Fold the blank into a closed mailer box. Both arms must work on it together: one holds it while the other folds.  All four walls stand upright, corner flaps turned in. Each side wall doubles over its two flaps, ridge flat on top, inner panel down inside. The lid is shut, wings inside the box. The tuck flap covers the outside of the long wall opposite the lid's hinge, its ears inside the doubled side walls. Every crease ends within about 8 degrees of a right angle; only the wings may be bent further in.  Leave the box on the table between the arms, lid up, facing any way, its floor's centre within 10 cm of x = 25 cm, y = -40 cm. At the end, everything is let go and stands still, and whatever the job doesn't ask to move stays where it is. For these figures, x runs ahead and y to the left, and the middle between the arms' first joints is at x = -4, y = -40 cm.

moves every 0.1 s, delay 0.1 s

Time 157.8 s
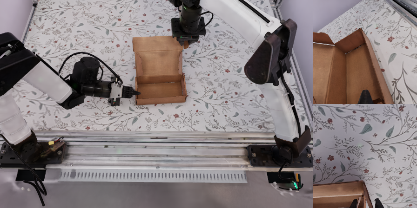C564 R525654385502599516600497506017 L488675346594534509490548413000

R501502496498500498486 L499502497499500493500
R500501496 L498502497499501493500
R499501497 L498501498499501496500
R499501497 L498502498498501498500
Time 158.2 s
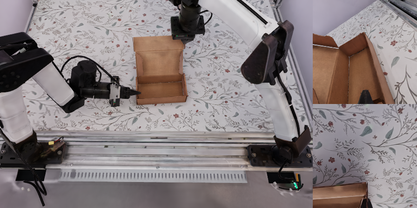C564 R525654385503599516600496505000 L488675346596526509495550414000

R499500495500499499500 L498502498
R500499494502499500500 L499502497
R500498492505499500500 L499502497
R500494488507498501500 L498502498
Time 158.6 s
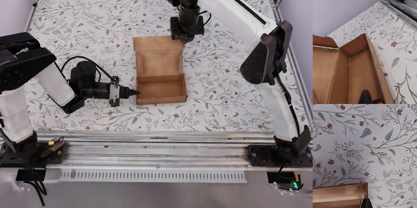C564 R525656386504598518600495504000 L488674346596525509495550413000

R499487481509497502500 L499502498
R498483479512496502500 L498502498
R497483478514496502500 L498503497
R497485478515496502500 L498503497
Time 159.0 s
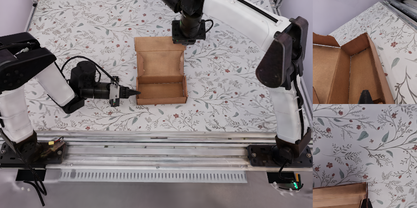C564 R526654383504596528600495501000 L488674346596525509495549413000

R497488479517496502500 L499502498
R497490479518496502500 L498502498
R498492479519496502500 L498502498
R498493478519496502500 L498503497
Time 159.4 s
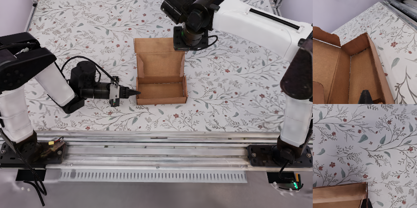C564 R527651378502590545600497502000 L488674346596525509495549413000

R498496479520496502500 L498502498
R498497480520497501500 L498503498
R498499481520497501500 L499502498
R498500481519498501500 L499502498
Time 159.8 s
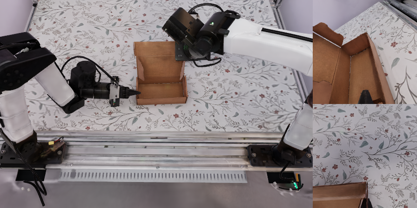C564 R527649372500578562600498502000 L488674346596525509495549413000

R500502481519497501500 L498502498
R500503480519497501500 L498503497
R500505480519497501500 L498503497
R500506481519498501500 L498502498
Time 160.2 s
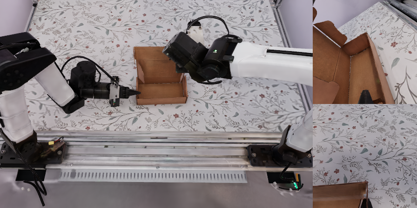C564 R528648366499564577600499503000 L488674346596525509495549413000

R500507482519498501500 L498502498
R500508482519498501500 L499503498
R501510481519498501500 L499502498
R501511482518498502500 L498503498
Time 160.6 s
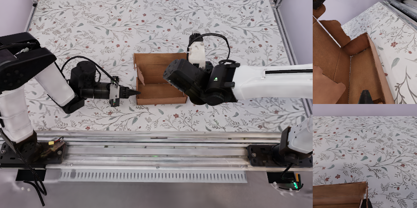C564 R528649360498546589600499502000 L488674346596525509495549413000

R501512484517498501500 L498503497
R501511487515498501500 L498503497
R501510491511498501500 L498503498
R500510494509499501500 L498502498
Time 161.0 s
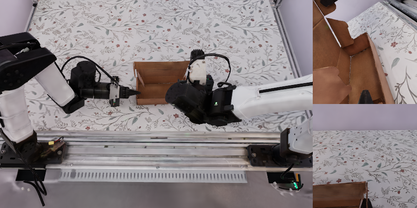C564 R528651355497528596600500504000 L488674346596525509495549413000

R500510495508499501500 L498503497
R500509495508499501500 L498502498
R500508495507498501500 L498502498
R500507495507498501500 L498503497
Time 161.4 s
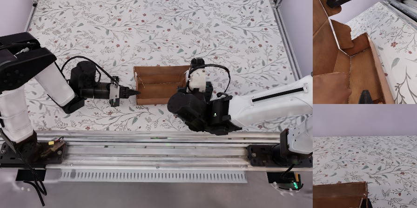C564 R528653353496520598600500504000 L488674346596525509495549413000

R500506496506499501500 L499503498
R500506497506499501500 L498502498
R500505498504499501500 L498502498
R500504499 L498503498
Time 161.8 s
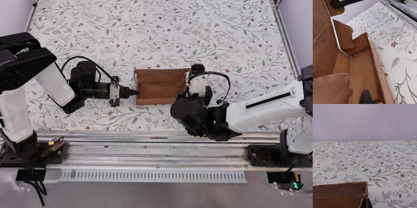C564 R528654352497512599600501503000 L488674346596525509495550413000

R500504500 L498502498
R500504500 L498502498
R500504500 L498503498
R500504500 L498503497
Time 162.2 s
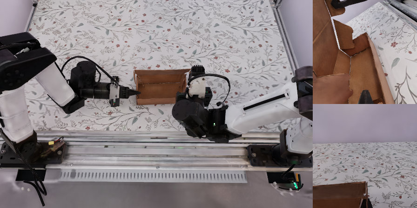C564 R528654351497511599600501503000 L488674346596525509495550413000

R500503500 L498503498
R500503500 L498502498
R500503500 L498502498
R500503500 L498502498
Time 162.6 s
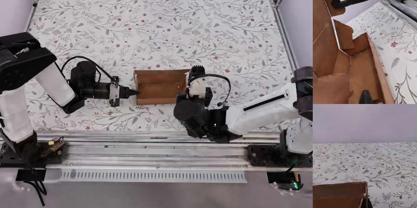C564 R528654351496510599600501504000 L488674346596525509495550413000

R500503500 L498503497
R501502501 L498503498
R501502501 L498502498
R500502500 L498503498
R500502500 L498503498
L498503497
L498502498
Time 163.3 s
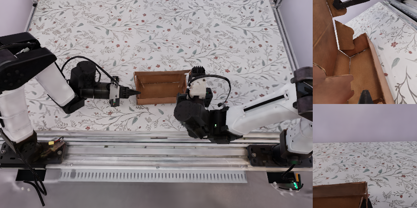C564 R529655351495511599600501505000 L488674346596525509495550413000

L498502498
L498503498
L498503498
R499500498 L498503498
R499502495 L498503498
R500505492 L498503498
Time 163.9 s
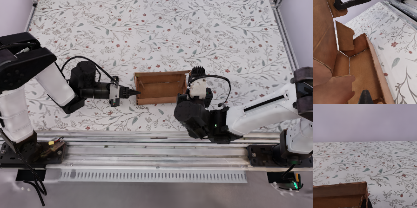C564 R529655351495511599600502505000 L488674346596525509496550413000

R501508490 L498503498
R501510488 L499501498
R502510486 L499500498
R503509487 L496498497
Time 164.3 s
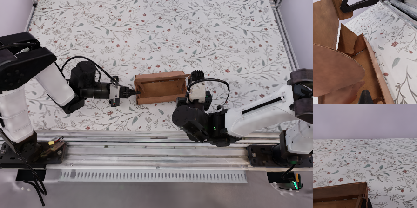C564 R528659349493513599600501507000 L488674346596525509496550413000

R504507488503502500500 L493496497
R504506489503503501500 L485492496
R504505490504503502500 L479489496
R504504491504504503500 L475480497498500501500
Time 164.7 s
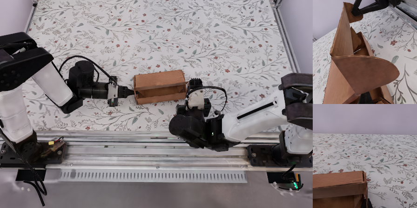C564 R528664345492515599600498508000 L485675346596527510496547412000

R504502492505504503500 L476470499497500502500
R504501493505504504500 L481460501494499505500
R503499494506504504500 L491444505495499504500
R503498496506505503500 L501442507492497506500
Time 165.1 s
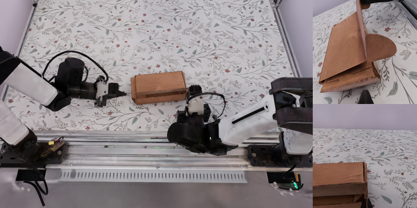C564 R529669343491517598600499509000 L475675345591540512498532405000

R503497496507505503500 L507448509489495509500
R502496497507505503500 L517466510486493511500
R502495498507505503500 L526479509485492511500
R501494498507504503500 L536483509486492509500
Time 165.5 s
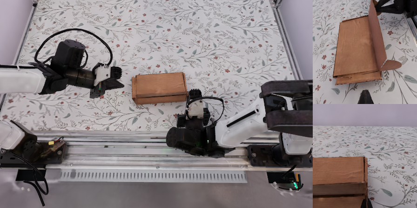C564 R529674342492518598600499509000 L475666347583554510501515401000

R501493499508504502500 L540482513488491508500
R501492499508504502500 L543481517494492503500
R501492499507504502500 L546479518500494497500
R501492499506503501500 L548483517505497492500
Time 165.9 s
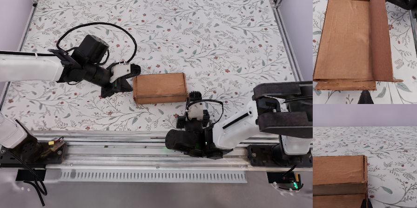C564 R529675342493516598600500507000 L482672346570571502509495401000

R500492499505502501500 L552485517508499489500
R500492499505502500500 L547474519511500485500
R500492499505502501500 L537471519512500486500
R500492499504502501500 L527469516511500486500
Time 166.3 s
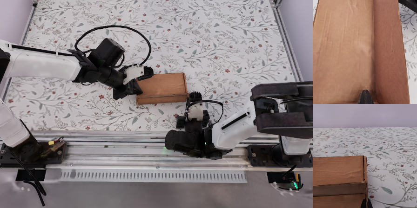C564 R530675342493515599600501507000 L489676347568573501511491401000

R500492499504502501500 L523468515511501487500
R500492499504502501500 L524467515511501487500
R500492499504502500500 L524467515511502487500
R500492500504502501500 L523468515511502487500
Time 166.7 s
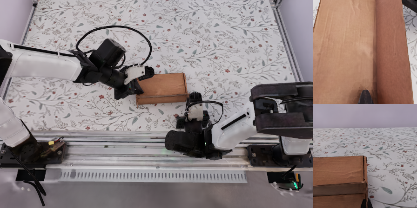C564 R530675341493514599600501507000 L490677347568573502512492401000

R500493501503502501500 L522468514510502487500
R500494501 L520471511509502487500
R499496501 L516476508508502489500
R499498500 L512481505506502491500
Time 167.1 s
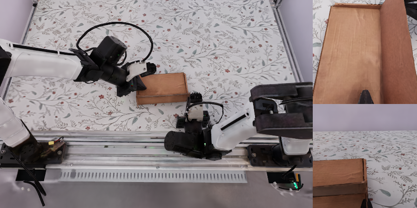C564 R530674341495511599600500505000 L493673350571570506512496401000

L509484503504502493500
L505488501502501495500
L503493499
L501497499
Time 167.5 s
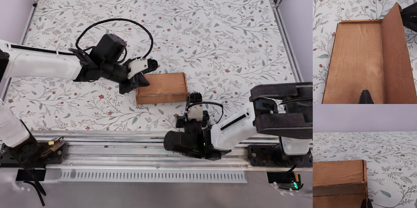C564 R530673341495511599600500505000 L495669352575565509511500401000

L499501498
L498503498
L498503499
L498503499
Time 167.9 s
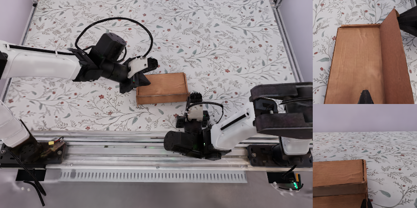C564 R530673341495511599600500505000 L496668351577564508510500401000

L498503499
L498504499
L498503499
L498503499
L498503499
L498509501
L499514503500501502500
L499517504
L499520504
L500518504
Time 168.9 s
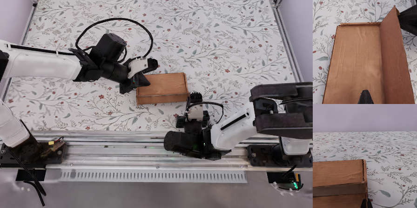C564 R530673341495511599600501505000 L496669351576565507511499401000

L500516503
L500516503
L499515502
L498518501
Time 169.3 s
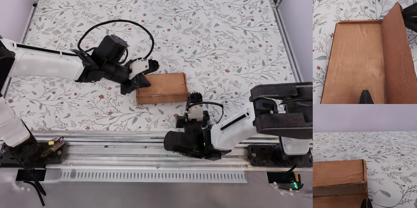C564 R530673341495511599600501505000 L496671352576564507510499401000

L497520500
L497518500
L497516501
L497513501
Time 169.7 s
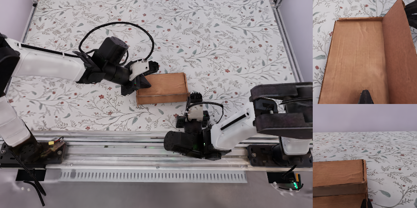C564 R530673341495511599600501505000 L496673352576564507510499401000

L498512501
L497513500
L497513500
L497512500
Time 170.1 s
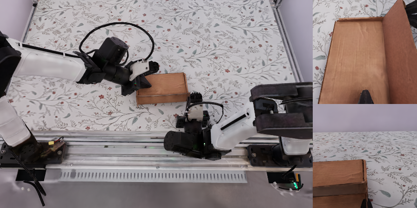C564 R530673341495511599600501505000 L496674352576564507510499401000

L497507501
L499502502
L498502502
L499502500
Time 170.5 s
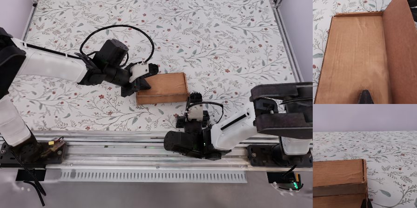C564 R530673341495511599600500505000 L496676352576565507509500400000

L499502500
L499502500
L499502500
L499502500
L499502500
L499502500
L499502500
L499502500
R500499500500500500532 L499503500
R500499501500500500532 L499503500
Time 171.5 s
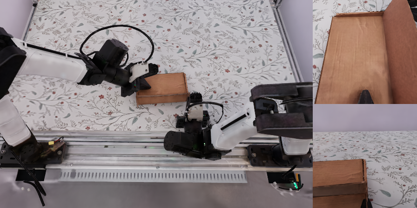C564 R530673341495511599600501505003 L496676352576565507509500400000

R500498497500498500525 L499504500
R501498493500497499500 L499502500
R503498487500495498500 L499502500
R506498484500494497500 L499502500
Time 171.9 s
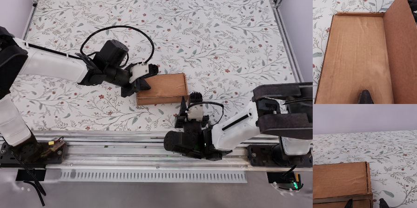C564 R528672340493511599600504507031 L496677352576565506509500400000

R508499483500493496500
R509500485500494496500
R509502488500495496500
R507503493500497496500
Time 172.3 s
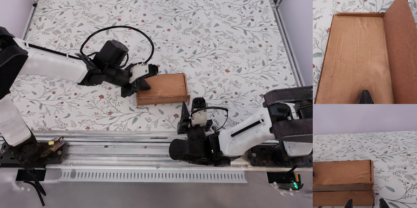C564 R528669335485511598599506514031 L496677352576565507509500400000

R508504494500498495500
R508504494500497495500
R508504493500497495500 L501498501
R509503492501496495500 L501498501
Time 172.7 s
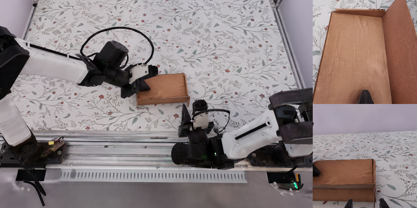C564 R528669332482511598598507517031 L496678352576565506509499400000

R508504493501497495500 L501498501
R508505496501498495500 L501498501
R507505499500499495500 L501498501
R507505501501500495500 L501498501
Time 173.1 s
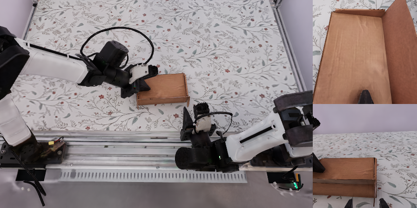C564 R529668330479511597598507521031 L496678352576565506509499400000

R507505502501500495500 L501498501
R508506502501500495500 L501498501
R508506501501500495500 L501498501
R506505501500501495500 L501498501
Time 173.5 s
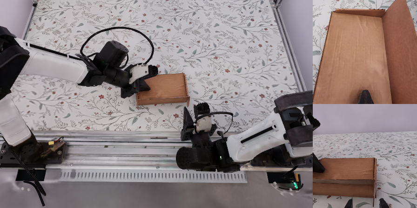C564 R529668330478510597598506521031 L496678352576565506509499400000

R503503501500501497500 L501498501
R502503501 L501498501
L501498501
L501498501
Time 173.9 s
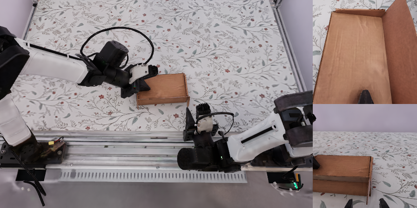C564 R531669330479511597598502521031 L496678352576565506509499400000

R498499500 L501498501
R498500500 L501498501
L501498501
L501498501
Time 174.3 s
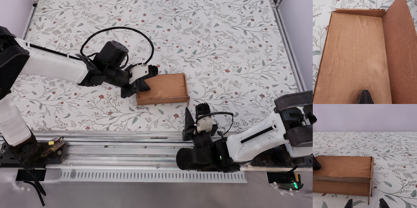C564 R530669330479511597598503521031 L496678352575565506509500400000

L501498501
L501498500
L501498500
L501498499
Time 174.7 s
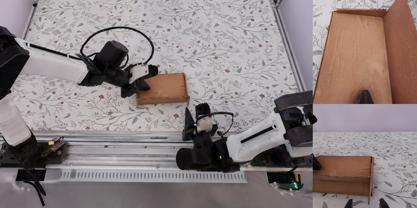C564 R530669330479511597598503520031 L496678352575565507509500400000

L501498499
R500487500488499499469 L501493499
R500472500476499499469 L501488499
R496464502464498500482 L498481502500500495500
R498465505458499500500 L495474504501500490500
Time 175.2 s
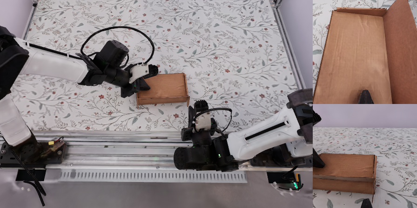C564 R528664329477521595597507522000 L495678352575566507510499400000

R500489510455497493500 L493473503501501484500
R497509510453495488500 L490478500501502479500
R491517507452493489500 L490488494500503478500
R485513504451492492500 L494491493501504477500
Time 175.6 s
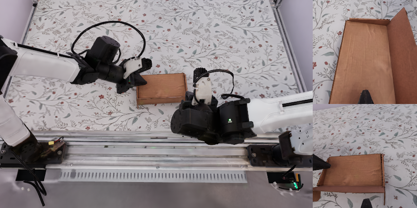C564 R524653335478554581597518515000 L492673354580559510513500401000

R479517504451490494500 L499490495503504478500
R475522504451489495500 L502492496503505479500
R472526505451489496500 L503500496502505485500
R469526504451489498500 L502505495501504489500
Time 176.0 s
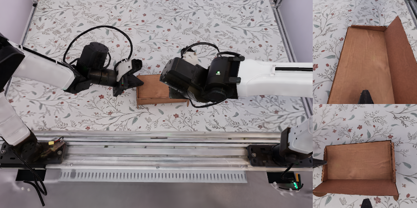C564 R517655343480584551598519508000 L490673354588545511513499401000

R478526495463490499500 L502504495501504492500
R489525487475492501500 L501504494501504494500
R500524479485492501500 L500505493500504496500
R499521481492494502500 L499507493500503497500
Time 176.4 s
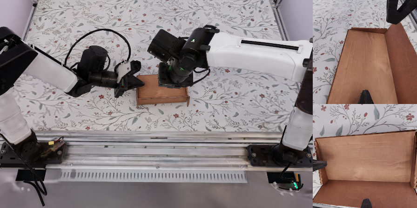C564 R511663347482596521598518504000 L491674355591540511512500401000

R498520486495495502500 L498508492499503497500
R495517490497496503500 L497509492499503498500
R492511492498496504500 L497508492499503498500
R492507493498496504500 L497506492499503498500
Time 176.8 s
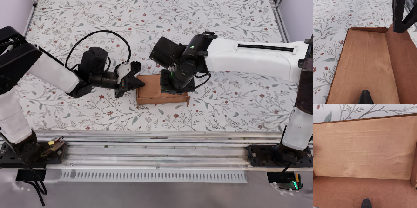C564 R513669344483597517598517505000 L491675355591539511512501401000

R493505493498496504500 L497505492499503498500
R494504493498496503500 L497506491498503499500
R495504493498496502500 L497505491498503499500
R495504492498496502500 L497506492498503499500
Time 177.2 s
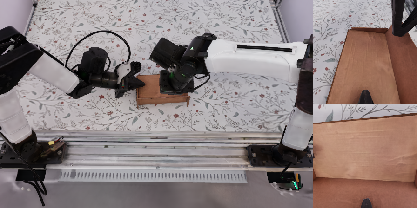C564 R512669344481597517598518505000 L491675355591539511512501401000

R496503493498497502500 L497505492498503499500
R497502495 L498505494
R498500498 L497505495
R498498500 L498505496
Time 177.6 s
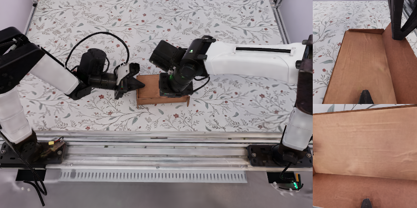C564 R512671342480597514598519507000 L491675353593536510510501400000

L498506498
L498505498
L498505499
L498505499
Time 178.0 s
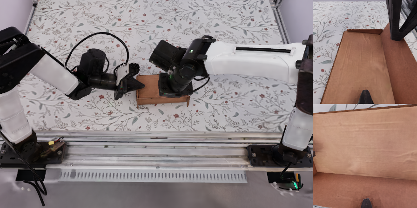C564 R511670342479597514598520508000 L491675353593536509509501400000

L498505499
L498505499
L498505499
L499505499
L499505499
L499505499
L499505499
L499504499
L499504499
L499503499
L499503499
L499503499
L499504499
L499503500
L499503500
L499503500
L499503500
L499503500
R498499499 L499503500
R497499497 L499503500
R498499495502500500500 L499503500
R499500493 L499503500
R500500493504502500500 L499503500
R502501492506503501500 L499503499
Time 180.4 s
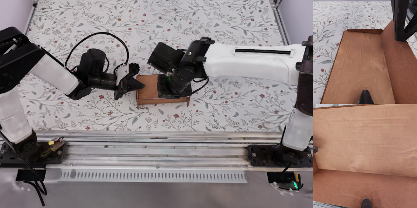C564 R510670340479597515598519509000 L491675353593536509509501400000

R503503492507503501500 L499503500
R504504493508503502500 L499503499
R502504497509504502500 L499503500
R501506499510504503500 L499503500
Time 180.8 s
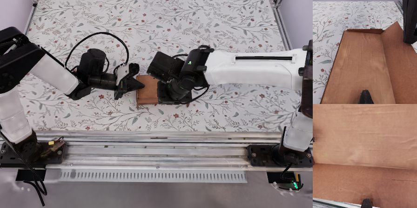C564 R511672337480596519598518510000 L491675353593536509509501400000

R501505501509504503500 L499503500
R501506502509504503500 L499503500
R501505505509505503500 L499503500
R501504506509505503500 L499503500
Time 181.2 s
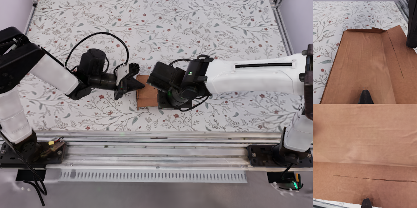C564 R511674335480595526598518510000 L491675353593536509509501400000

R502503506509505503500 L499503500
R502501506508504503500 L499503500
R502500504506503502500 L499503500
R502498504504502502500 L499503499
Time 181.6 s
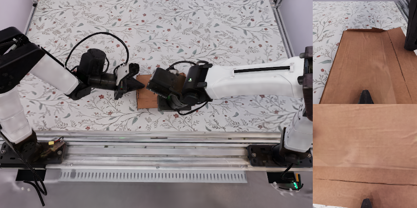C564 R511675336480593532598518509000 L491675353593536509509501400000

R502498504503502502500 L499503500
R502498503502502502500 L499503500
R502499503 L499503500
R501499502 L499503500
